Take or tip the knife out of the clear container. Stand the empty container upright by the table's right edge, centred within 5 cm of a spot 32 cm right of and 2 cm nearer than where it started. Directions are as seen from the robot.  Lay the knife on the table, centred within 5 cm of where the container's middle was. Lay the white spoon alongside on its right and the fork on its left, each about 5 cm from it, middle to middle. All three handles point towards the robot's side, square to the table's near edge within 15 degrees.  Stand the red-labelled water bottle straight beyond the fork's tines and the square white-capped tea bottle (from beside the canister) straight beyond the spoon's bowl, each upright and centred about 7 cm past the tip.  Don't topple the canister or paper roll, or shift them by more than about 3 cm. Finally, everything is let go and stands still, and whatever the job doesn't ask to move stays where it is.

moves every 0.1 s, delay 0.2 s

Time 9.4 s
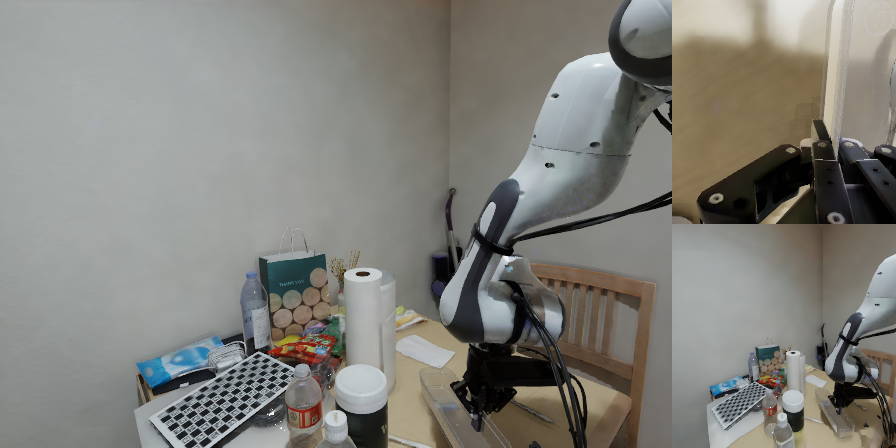C508 R565623395489599502401490488003e591466334

R503485491
R500487496
R499490499
R499495501
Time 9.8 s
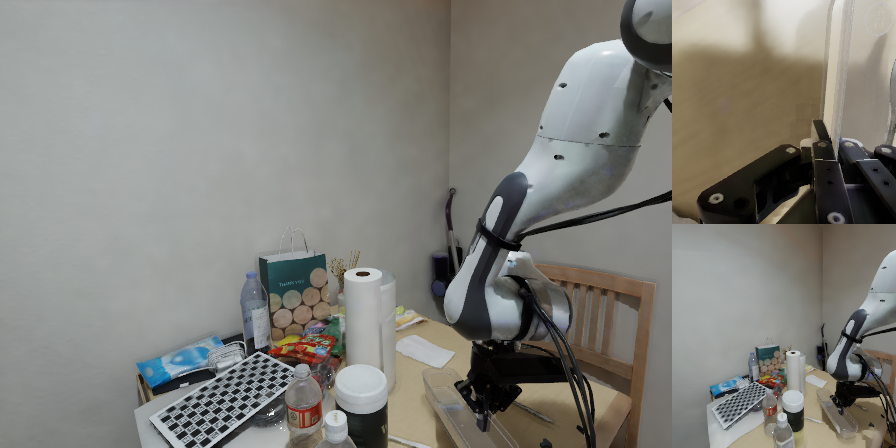C508 R567621392491600500401491487003e592463331

hold
R500502502
R500504502
R500504502
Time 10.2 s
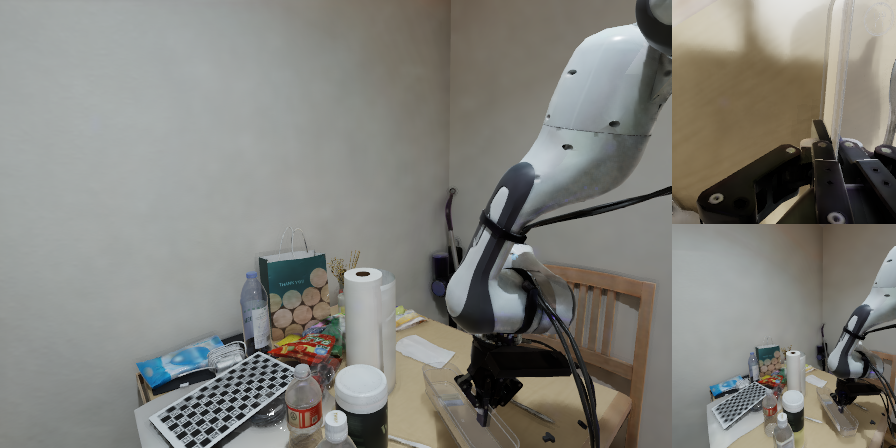C508 R566618392491600500401491488003e593461329

R500504502
R500504502
R500504502
R500503502
R499503502
R499502503
R499501503
R498500504
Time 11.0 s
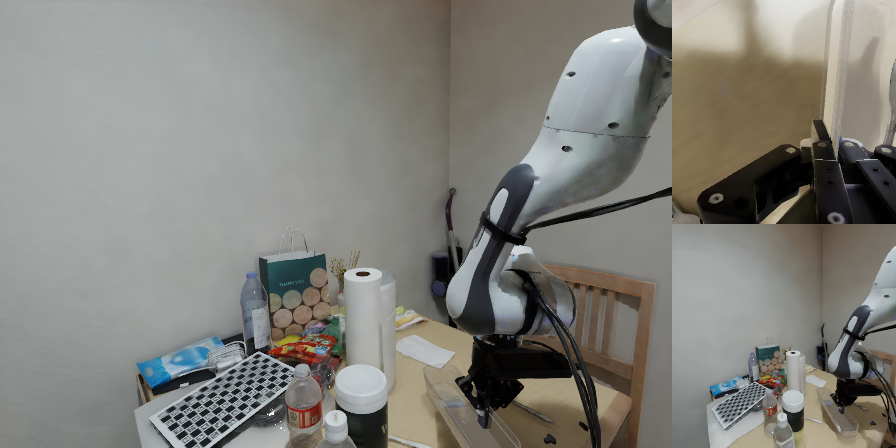C508 R567619391491600499401491488003e593462329

R499500503
R499500503
R507500507499498505497
R514500511499497509497
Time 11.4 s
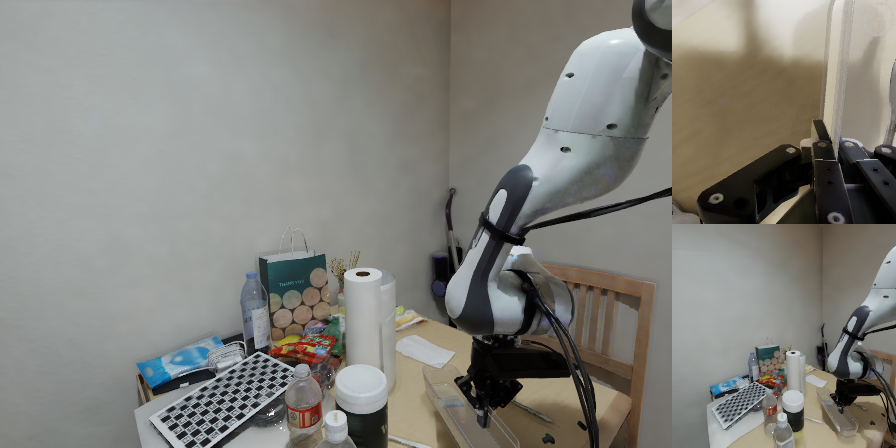C508 R566619392491600500401491488003e593462330

R525500519497494516497
R533500525496493520497
R526499520497493517497
R524499521496493519497
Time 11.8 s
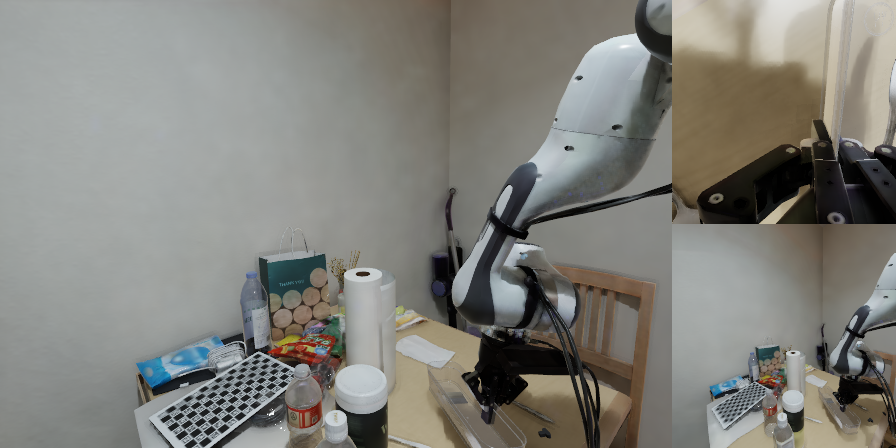C508 R571619395483599498403483485003e599463333

R519499520496492522497
R509498516496493519497
R514498521496492521497
R517499523495492522497
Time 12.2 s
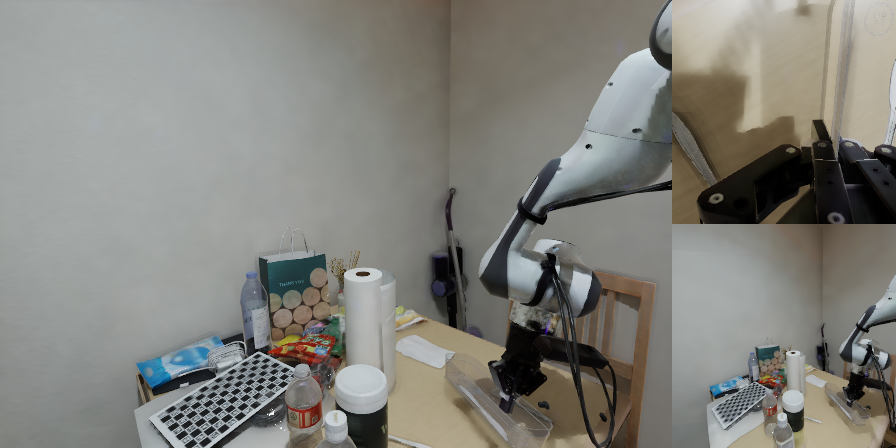C508 R583619402468594492408467481003e613465340

R511499519497493519497
R516500523498493516497
R519500525498492513497
R517499523498491510497
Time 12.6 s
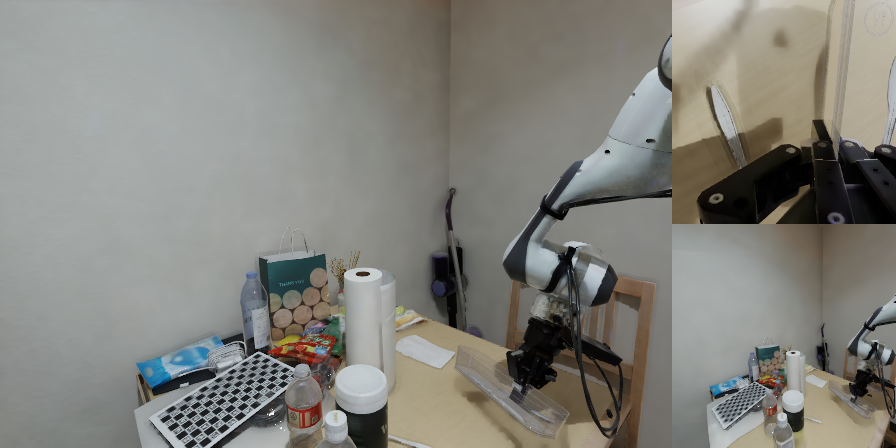C508 R592619408452586486417450477003e623470345

R524499526499490506497
R528500527500490504497
R527500526501490502497
R529500526503490497497
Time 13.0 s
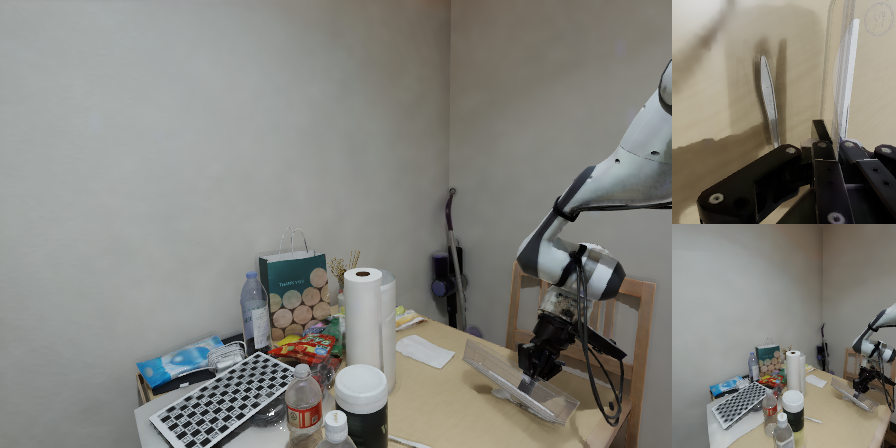C508 R599619414448583481421445473003e628475348

R531500527505489492497
R525499523505490491497
R525498524507490488497
R527499525508490485497
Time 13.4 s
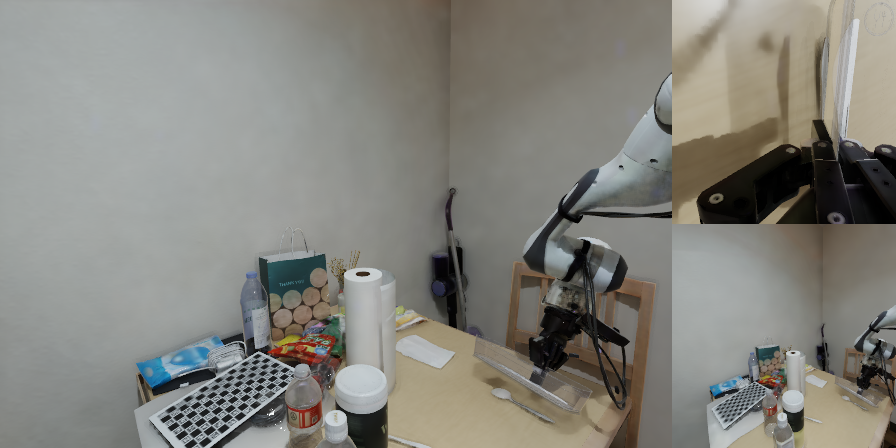C508 R612620423456588480420452463003e630478351

R523500523508492486497
R526500525509492485497
R529500527510492484497
R522500521508495488497
